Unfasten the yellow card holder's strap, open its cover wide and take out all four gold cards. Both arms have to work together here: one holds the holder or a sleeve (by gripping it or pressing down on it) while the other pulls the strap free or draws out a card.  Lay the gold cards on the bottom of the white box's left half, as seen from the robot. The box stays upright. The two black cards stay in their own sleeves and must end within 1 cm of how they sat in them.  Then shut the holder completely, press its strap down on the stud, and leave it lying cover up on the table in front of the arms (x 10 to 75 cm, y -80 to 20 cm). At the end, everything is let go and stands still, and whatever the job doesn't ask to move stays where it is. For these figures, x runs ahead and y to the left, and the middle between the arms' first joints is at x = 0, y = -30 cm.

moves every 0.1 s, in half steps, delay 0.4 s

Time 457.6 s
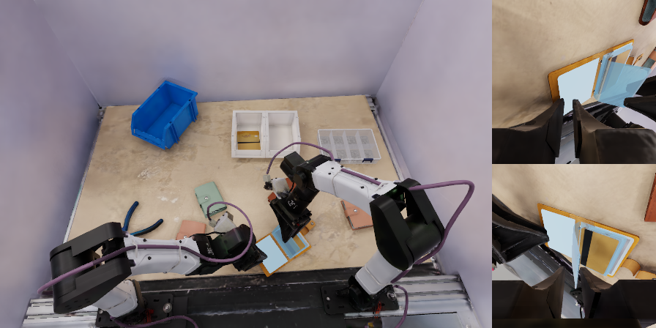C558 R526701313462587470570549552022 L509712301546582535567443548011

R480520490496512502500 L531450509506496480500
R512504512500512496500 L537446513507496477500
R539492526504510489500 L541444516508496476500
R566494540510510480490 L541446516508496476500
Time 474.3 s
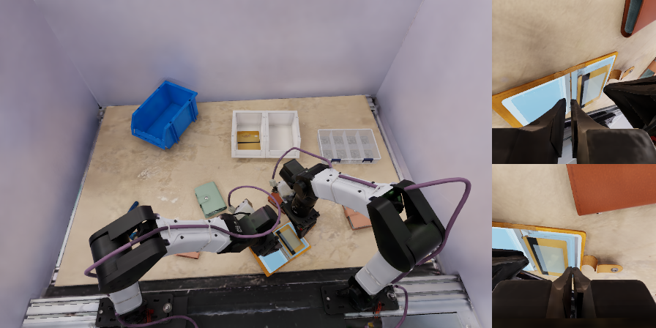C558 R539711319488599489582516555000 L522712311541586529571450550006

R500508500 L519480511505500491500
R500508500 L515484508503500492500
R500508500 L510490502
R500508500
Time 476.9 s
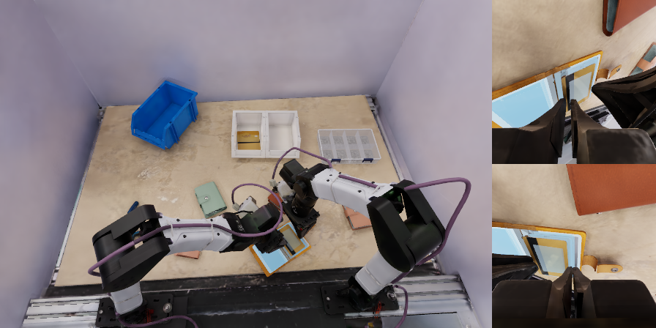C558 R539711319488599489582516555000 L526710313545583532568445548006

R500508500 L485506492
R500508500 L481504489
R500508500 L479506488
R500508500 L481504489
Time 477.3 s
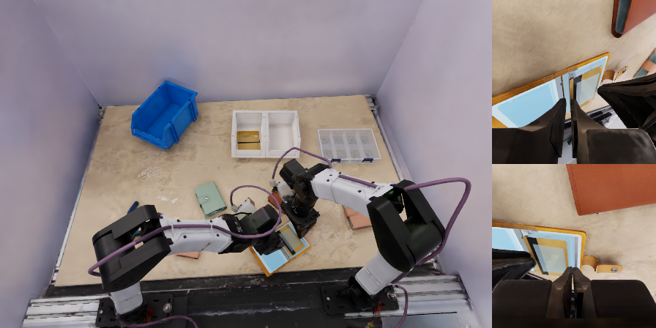C558 R539711319488599489582516555000 L525712312545584531569446548006

R500508500 L488500493
R500508500 L488500494
R500508500 L488500494
R500508500 L490500494
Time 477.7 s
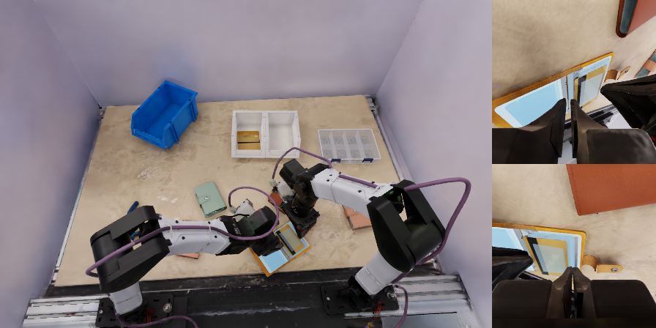C558 R539711319488599489582516555000 L523713311545584531569445548006

R500508500 L491500495
R500508500 L491500495
R500508500 L494500496
R500508500 L496502497
R500508500 L496502497
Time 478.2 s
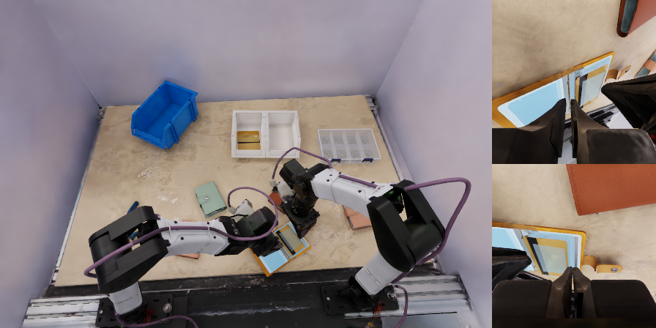C558 R539711319488599489582516555000 L523713311545584531569445548006

R500508500 L497504499
R500508500 L497504499
R500508500 L497504499
R500508500
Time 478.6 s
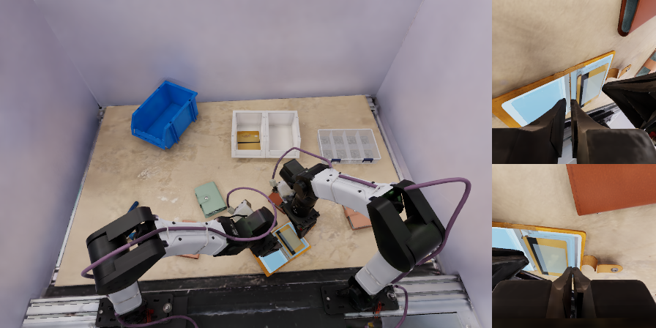C558 R539711319488599489582516555000 L522712311545584531568445548006

R500508500 L497504499
R500508500 L497504499
R500508500 L497502499
R498508501 L497502499
R500508500 L500498500507500492500
R500508500 L504492503516500481500
R500508500 L506488504522500472507
R500508500 L510486506527500467507
R500508500 L515490508527500465506
R500508500 L516494510530502466500
R500508500 L519494511524502475500
R500508500 L519496513519502484500
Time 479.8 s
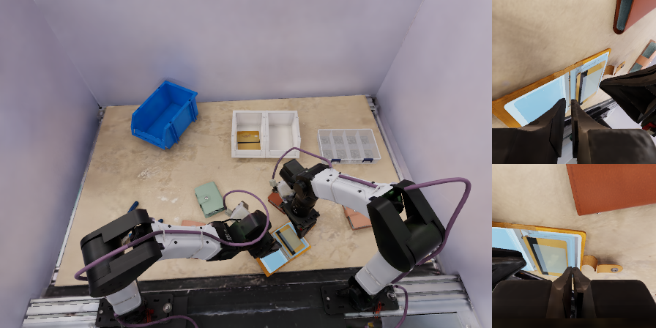C558 R539711319488599489582516555000 L522711311552578535563437546009

R500508500 L522498514514502491500
R500508500 L521496512513502494500
R500508500 L519496511511500495500
R500508500 L517496512511500495500
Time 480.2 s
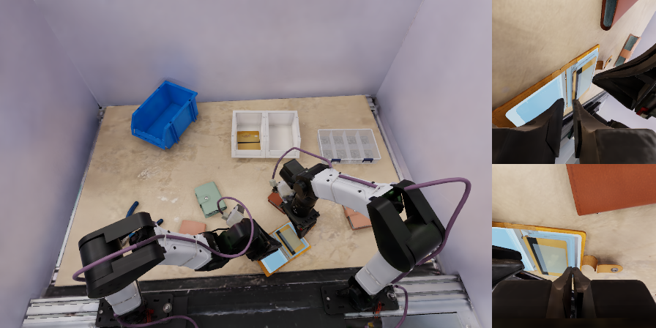C558 R539711319488599489582516555000 L522711311562566542553425540012

R500508500 L517494512509500496500
R500508500 L516494510509500496500
R500508500 L516494510509500496500
R498508501 L516494510509502496500
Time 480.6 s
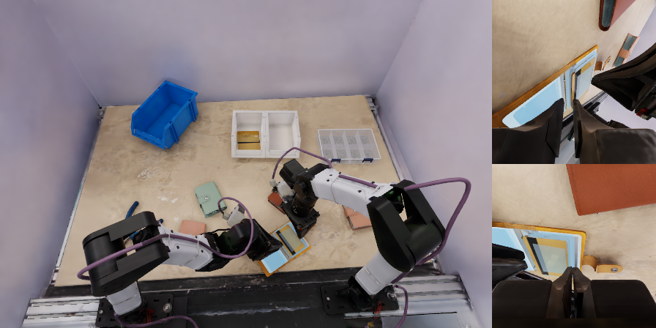C558 R539711319488599489582516555000 L523711311563565543552424539012

R500508500 L512494507507502497500
R500508500 L510492506
R500508500 L509490505
R500508500 L508490503
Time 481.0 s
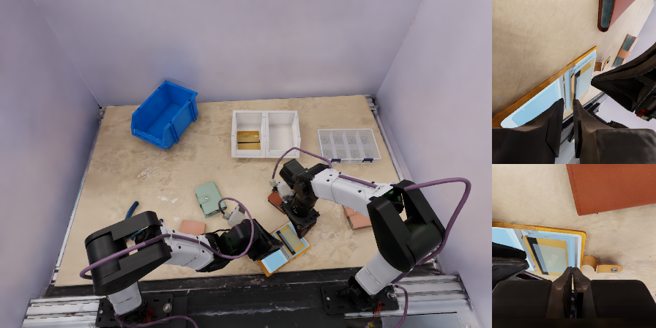C558 R539711319488599489582516555000 L523711312563564544551423538012

R500508500 L506492504
R500508500 L503496501
R500508500
R500508500
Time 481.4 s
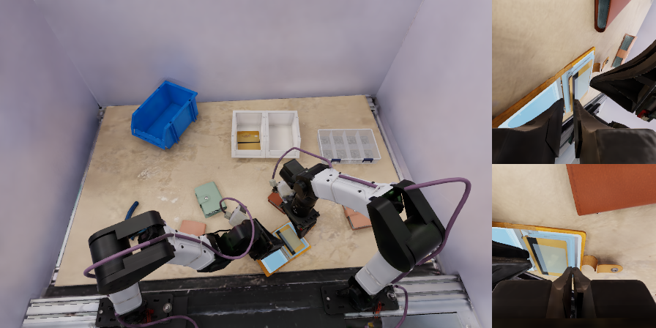C558 R539711319488599489582516555000 L524711312564563545551422536012

R500508500
R500508500 L503500501
R500508500 L506500504
R500508500 L507500505
R500508500 L507502505
R500508500 L501506502
R500508500 L498508501
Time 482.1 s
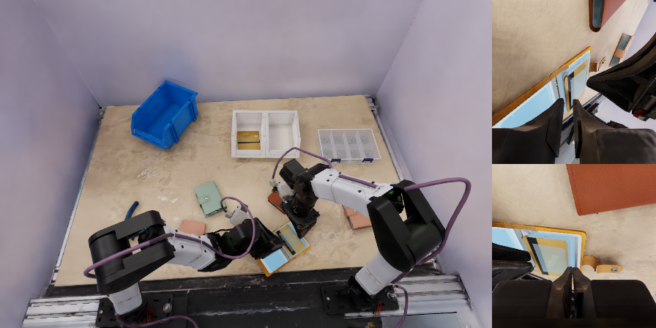C558 R539711319488599489582516555000 L525710313565562545551421535012

R500508500 L497506499
R500508500 L497504499
R500508500 L497504499
R500508500 L496506500
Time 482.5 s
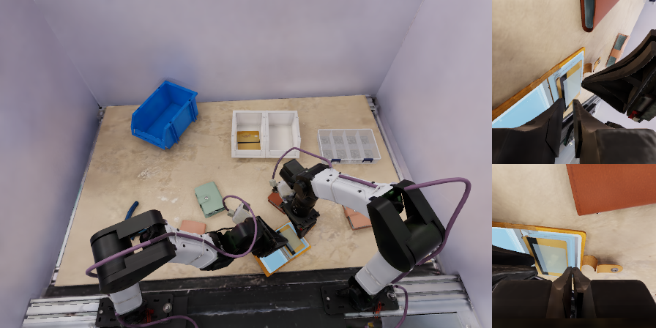C558 R539711319488599489582516555000 L527709314565561545550420535012

R500508500 L495508498
R498508501 L495508498
R500508500 L495508498
R500508500 L495506498
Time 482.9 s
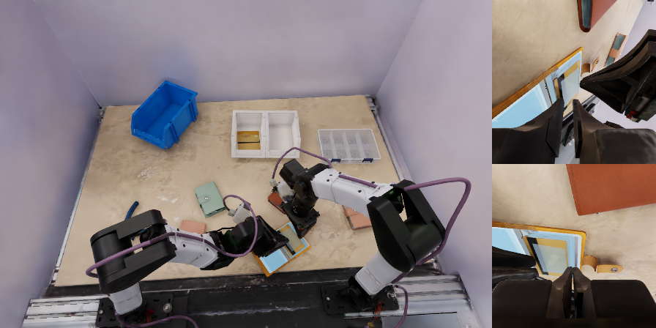C558 R539711319488599489582516555000 L527709314566560546549420534012

R500508500 L497502499
R500508500
R500508500
R500508500
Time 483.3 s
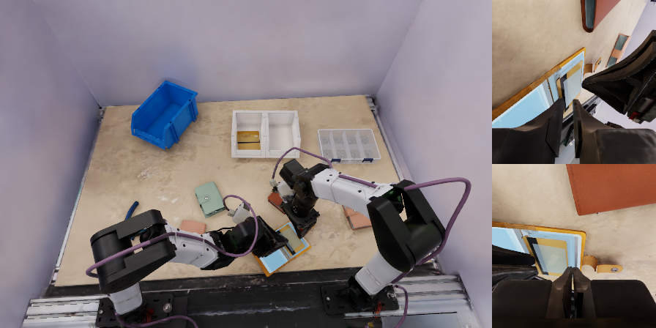C558 R539711319488599489582516555000 L527710314565561545550421535012

R500508500
R500508500
R500508500
R500508500
R500508500
R498508501 L497502499
R500508500 L497504499
R500508500 L494504496
R500508500 L490504494
R500508500 L488504493
R500508500 L484504490
R498508501 L485508492
R500508500 L485512492
R500508500 L486512493
R500508500 L488512493
R500508500 L488510494
R500508500 L491510495
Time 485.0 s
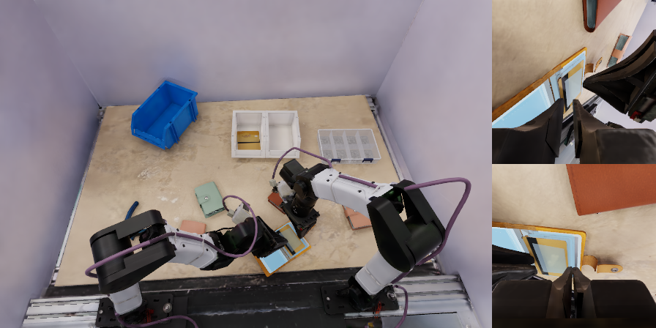C558 R539711319488599489582516555000 L526710313565561545550421535012

R500508500 L492510497
R500508500 L495510498
R500508500 L495510498
R500508500 L496510497
R500508500 L496510495
R498508501 L496510495
R500508500 L495510498
R498508501 L495510498
R500508500 L495510498
R500508500 L496510497
R500508500 L495510498
R500508500 L496510497
R500508500 L495510498
R500508500 L496510495
R498508501 L494510496
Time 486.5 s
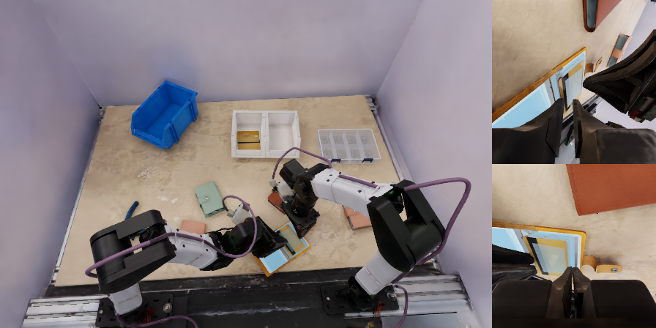C558 R539711319488599489582516555000 L526710313565561545550421535012

R500508500 L494508496
R498508501 L495508498
R500508500 L495508498
R500508500 L494500496
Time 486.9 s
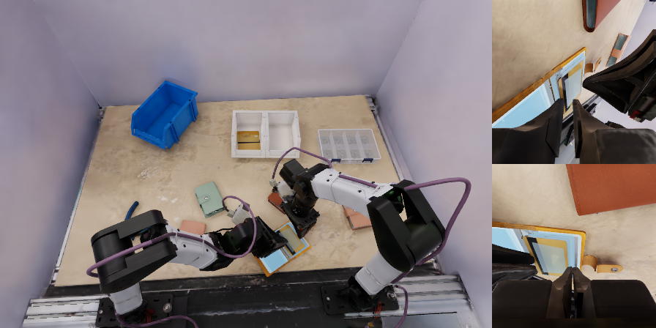C558 R539711319488599489582516555000 L526710314565560546549420535012

R498508501 L494492496
R500508500 L488494493
R500508500 L484496490
R500508500 L481496489
R500508500 L488500493
R500508500 L499492498
R500508500 L500492500
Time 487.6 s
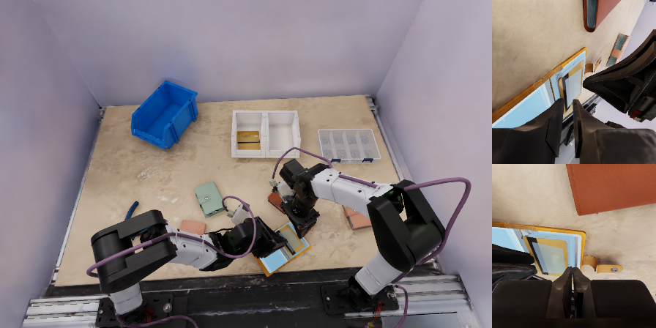C558 R539711319488599489582516555000 L526710313565561545550421535012

R500508500 L503492501
R500508500 L506492504
R498508501 L506492504
R500508500 L506492504
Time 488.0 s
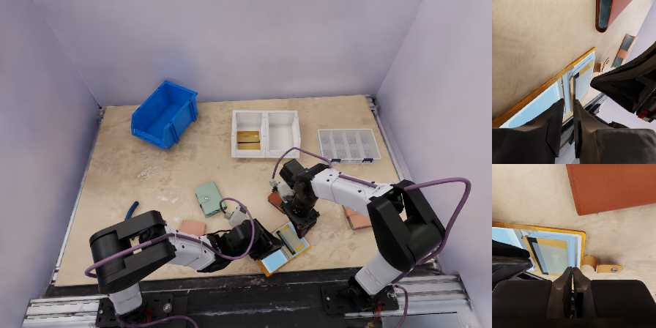C558 R539711319488599489582516555000 L524712312564563545551422536012

R500508500 L505492502
R500508500 L505492502
R500508500 L506492504
R498508501 L506492504
R500508500 L506492504
R498508501 L505492502
R498508501 L505492502
R500508500 L505492502
R500508500 L505492502
R498508501 L505492502
R500508500 L505492502
R500508500 L505492502
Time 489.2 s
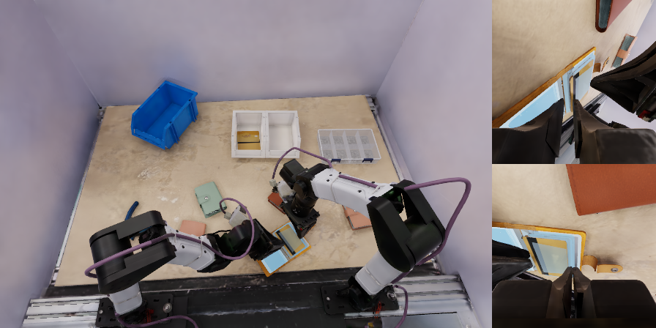C558 R539711319488599489582516555000 L524712312564563545551422536012

R500508500 L505492502
R498508501 L506494504
R498508501 L509494505
R500508500 L510496506
R500508500 L510500506
R500508500 L506502504
R498508501 L504502503
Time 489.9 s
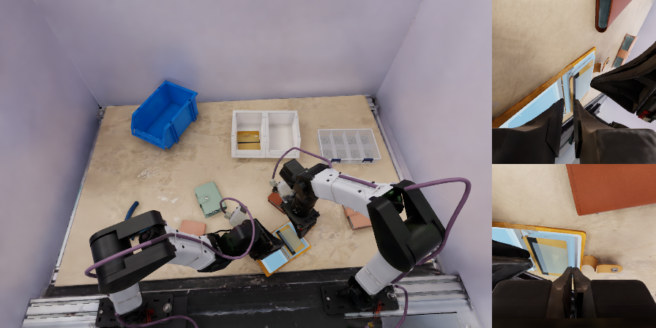C558 R539711319488599489582516555000 L524712312564563545552422536012

R500508500 L504498503
R500508500 L504496503
R500508500 L504496503
R498508501 L504496503
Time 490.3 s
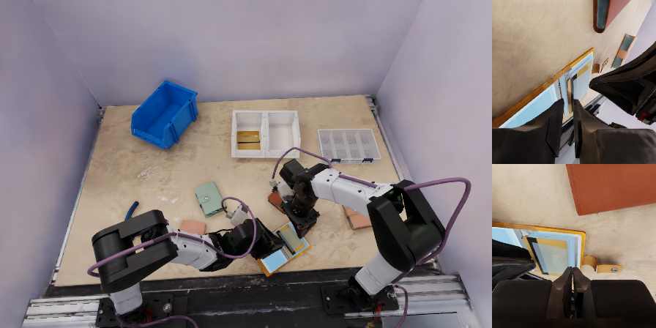C558 R539711319488599489582516555000 L525712313564563545552422536012

R498508501 L504496503
R500508500 L504496503
R500508500 L504496503
R500508500 L501496502
R498508501
R500508500
R500508500
R500508500
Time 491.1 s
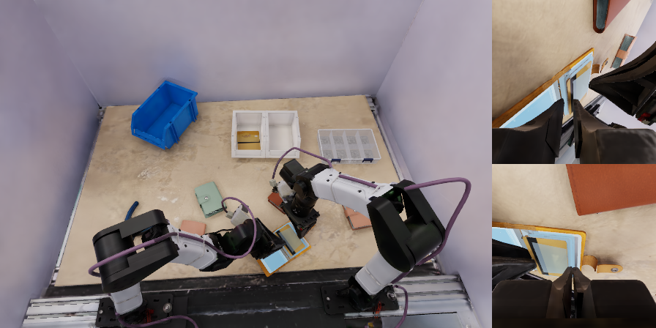C558 R539711319488599489582516555000 L525712313564562545551422536012

R498508501
R500508500 L499500498500500500487
R498508501 L497502499500500500487
R500508500 L497502499500500500493
R500508500
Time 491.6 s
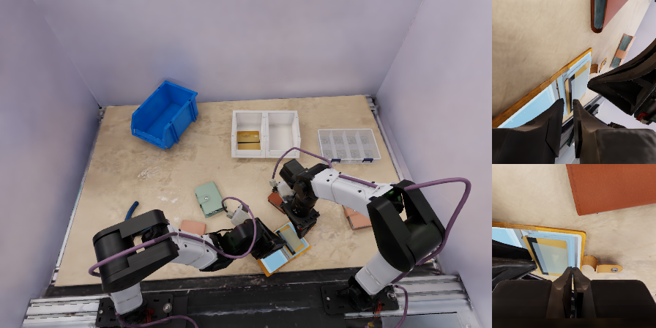C558 R539711319488599489582516555000 L526712313564562545551421535012

R500508500
R500508500
R500508500
R498508501
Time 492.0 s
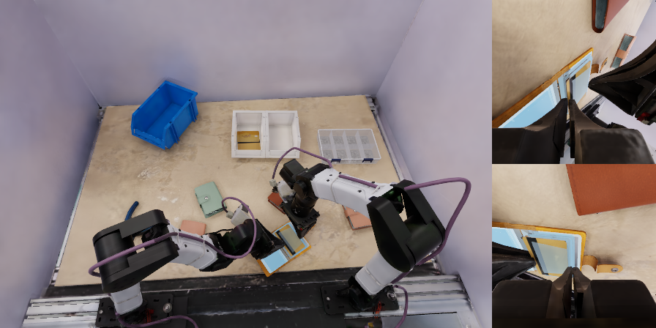C558 R539711319488599489582516555000 L525712313564562545551422535001

R500508500
R500508500
R500508500
R500508500
R500508500
R500508500
R500508500
R500508500
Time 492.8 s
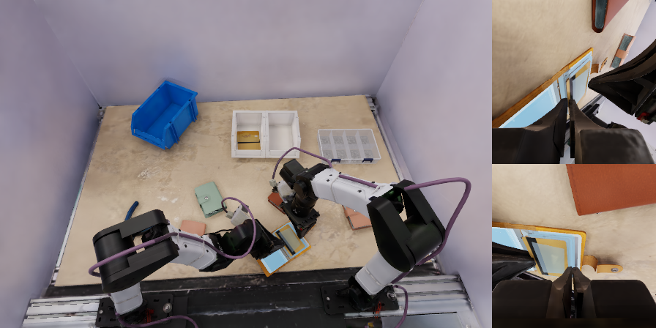C558 R539711319488599489582516555000 L525712313565562545551421535001

R500508500
R498508501
R500508500
R500510500 L496500495
R500512500 L489498492
R498512501 L489498492
R500512500 L487498491
R500512500 L483496488
R500512500 L483496488
R500512500 L480496485
R500512500 L480496485
R500512500 L482496486
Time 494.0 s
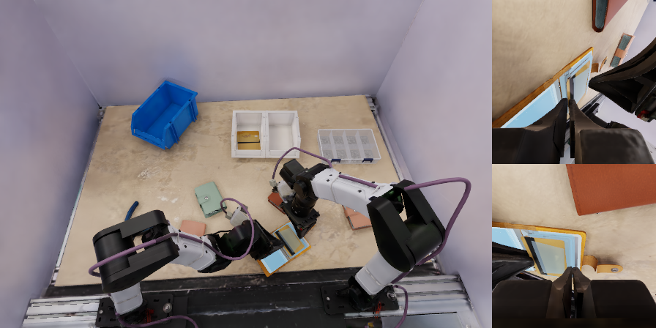C558 R539711319488599489582516555000 L525712313565561545550421535001

R500512500 L489496490
R498512501 L494496492
R500512500 L495496494
R498512501 L495496494
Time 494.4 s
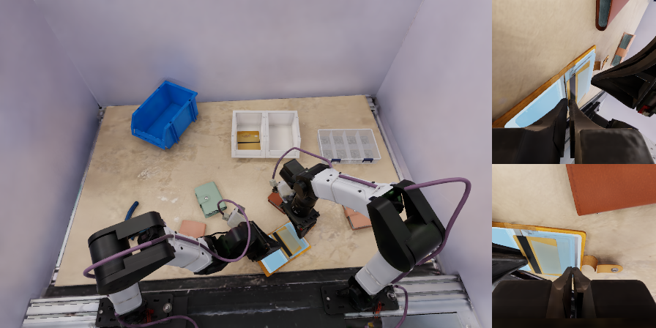C558 R539711319488599489582516555000 L522712311565561545550421535001

R500512500 L495494494
R500512500 L495496494
R500512500 L497496495
R498512501
R500512500
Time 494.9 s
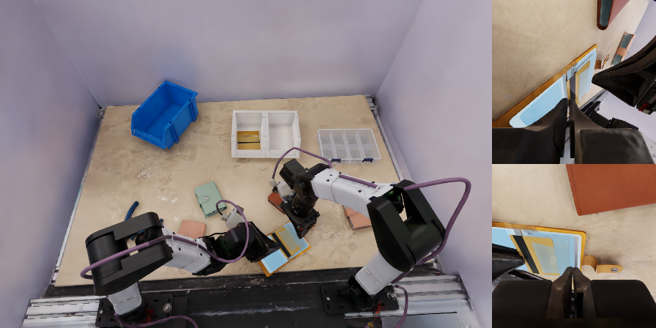C558 R539711319488599489582516555000 L522712311565561545550421535001

R498510501
R500512500
R500512500
R500512500
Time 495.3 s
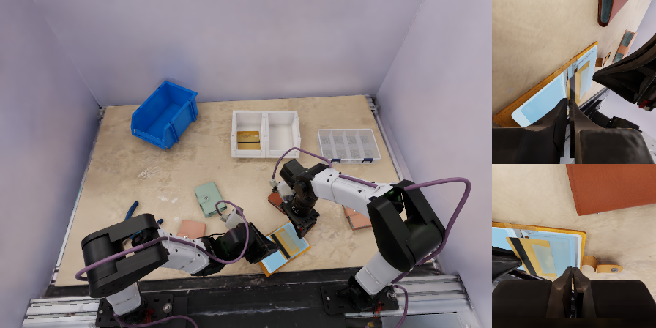C558 R539711319488599489582516555000 L521711310565562544551421535001

R500512500 L499500503500498500514
R498510501 L501500502500498500513
R498510501 L501500502500498500511
R500512500 L498506501
R500512500 L497506499
R500512500 L497506499
R500512500 L497506499
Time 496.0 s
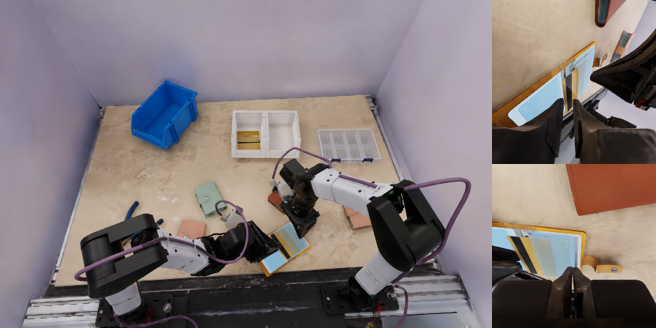C558 R539711319488599489582516555000 L522710310565561545550421535013

R500512500 L498506501
R500512500 L497506499
R500512500 L501508502
R500512500 L504510503
R500510500 L504510503
R498510501 L504510503
R498512501 L504510503
R500512500 L504510503
R500512500 L504510503
R500512500 L501510502
R498510501 L500508500
R498510501 L497508499
R500510500 L497508499
R501510502 L497506499
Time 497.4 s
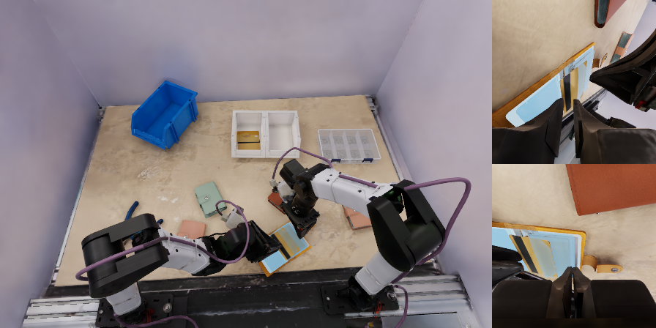C558 R539711319488599489582516555000 L522710311565561545550421536013

R500510500 L495506498
R498510501 L495506498
R498510501 L495506498
R500510500 L495506498
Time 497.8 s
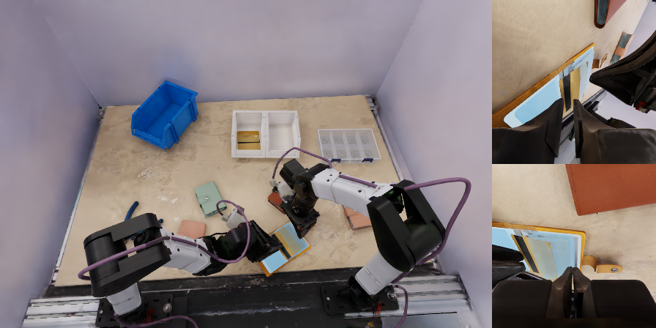C558 R539711319488599489582516555000 L523711311565561545549421536013

R500510500 L495506498
R498510501 L495506498
R498510501 L494496496
R500510500 L492488497
R501510502 L488490493
R501510502 L484492490
R500512500 L485496492
R498510501 L488502493
R498510501 L490502494
R498510501 L490502494
R500510500 L490502494
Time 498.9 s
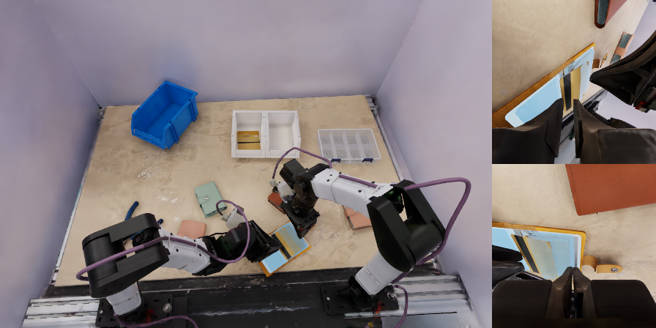C558 R539711319488599489582516555000 L522710311565561545550421536013

R500510500 L490502494
R500510500 L490502494
R500510500 L490502494
R500510500 L493502495
R500512500 L494502496
R498510501 L496502497
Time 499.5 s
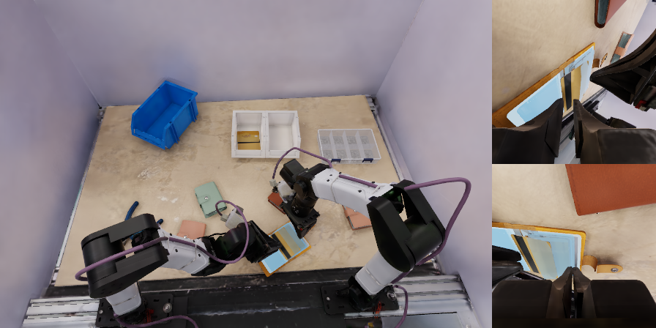C558 R539711319488599489582516555000 L522710310565561546549421536013

R498510501
R500510500
R500510500
R500510500
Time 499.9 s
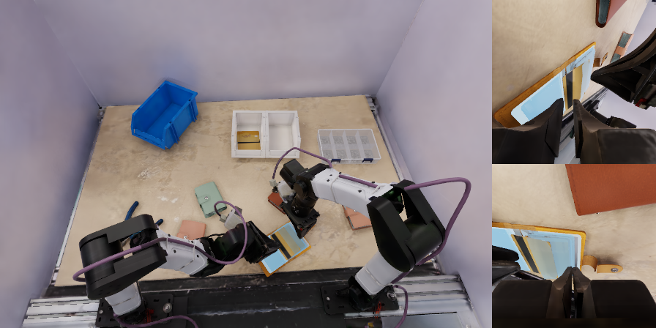C558 R539711319488599489582516555000 L521710310565561546549421536013

R498510501
R500510500
R500510500 L504502503
R500510500 L509504505
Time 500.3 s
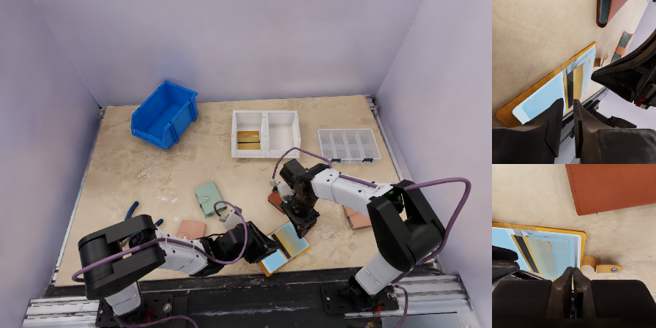C558 R539711319488599489582516555000 L521710310565561545550421536013

R498510501 L512504506
R500510500 L515504508
R498510501 L519504511
R501510502 L522504514
R500510500 L523504516
R500510500 L523504516
R498510501 L519504513
R498510501 L517502512
R500510500 L514500511
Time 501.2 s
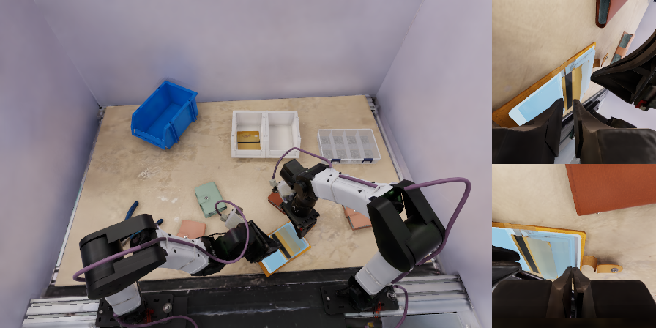C558 R539711319488599489582516555000 L522710310564562545550421536013

R501510502 L514500511
R501510502 L514500511
R498510501 L514500511
R498510501 L513500509
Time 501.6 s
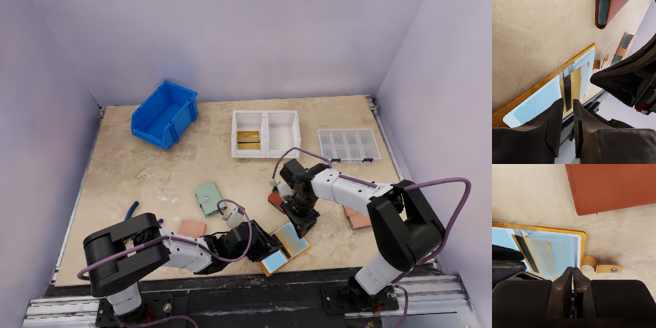C558 R539711319488599489582516555000 L523711311564562545551422536013

R498510501 L510498506
R500510500 L509498505
R498510501 L507498505
R498510501 L507498505
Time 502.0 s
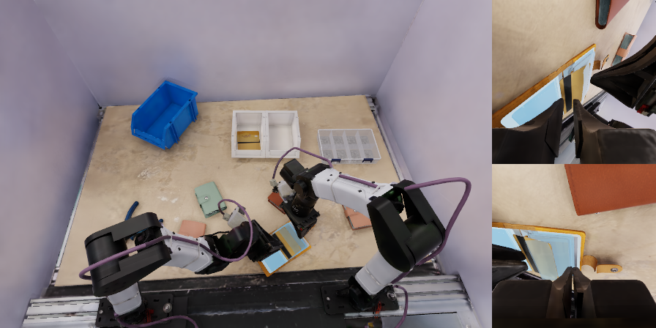C558 R539711319488599489582516555000 L523711311564563545551422536013

R498510501 L506496504
R498510501 L508496503
R498510501 L508496503
R498510501 L506496504
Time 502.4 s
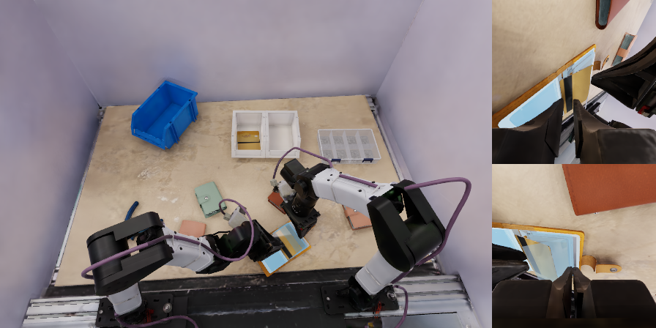C558 R539711319488599489582516554000 L524711311564563545551422536013

R498510501 L506496504
R498510501 L506496504
R498510501 L508496503
R498510501 L508496503
R498510501 L502494499
R498510501 L498492496
R498510501 L496492495
R498510501 L492494493
R498510501 L488496493
R498510501 L488496493
R498510501 L488496494
R498510501 L488496494
R498510501 L489496496
R498510501 L489496496
R498510501 L489496496
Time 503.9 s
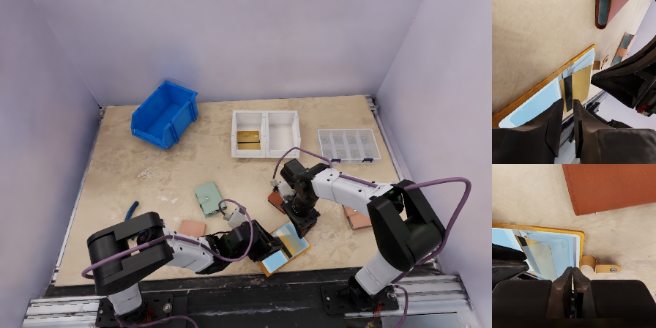C558 R539711319488599489582516554000 L524711311564562545551422536013

R498510501 L489496496
R498510501 L491498495
R498510501 L494500496
R498510501
R498510501
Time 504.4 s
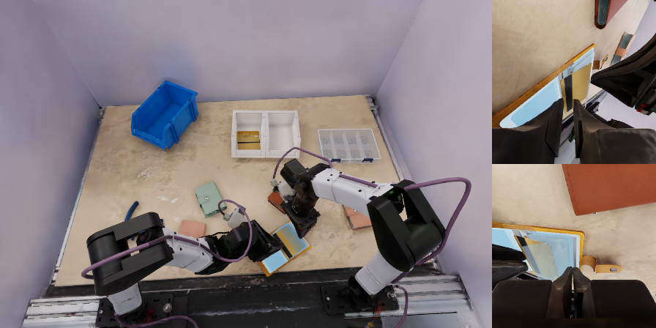C558 R539711319488599489582516554000 L523711311565561545550421536013

R498510501
R498510501
R498510501
R498510501
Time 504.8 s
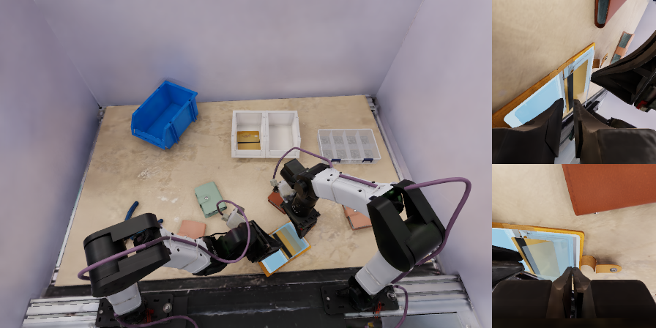C558 R539711319488599489582516554000 L522711311565561545550421535013

R498510501 L501504502
R498510501 L504506503
R498510501 L504506505
R498510501 L507508505
R498510501 L507508505
R498510501 L509508505
R498510501 L508508503
R498510501 L508508503
R498510501 L509508505
R498510501 L509508505
R498510501 L508508503
R498510501 L505506502
R498510501 L502504499
R498510501
R498510501
R498510501
R498510501
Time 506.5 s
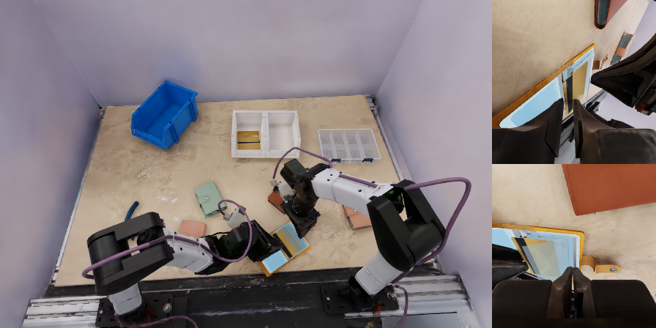C558 R539711319488599489582516554000 L523711311565561545550421535013

R498510501
R498510501
R498510501 L500502500
R498510501 L503504501
R498510501 L503502501
R498510501
R498510501 L497502499500500500495
R498510501 L496500497500500500495
R498510501 L494500496500502500488
R498510501 L496494495500500500493
R498510501 L494494496500500500495
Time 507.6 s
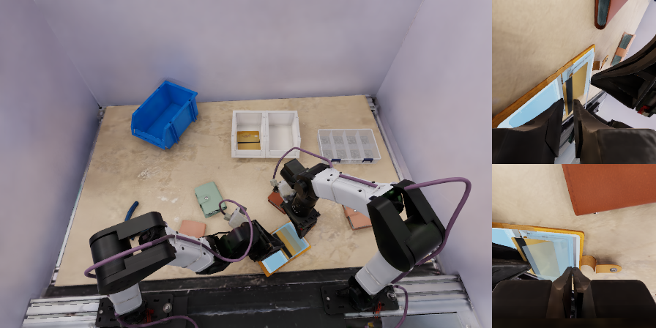C558 R539711319488599489582516554000 L524712311565561545550421535012

R498510501 L496494495500502500495
R498510501 L495494498500500500495
R498510501 L495494498
R498510501 L492488493
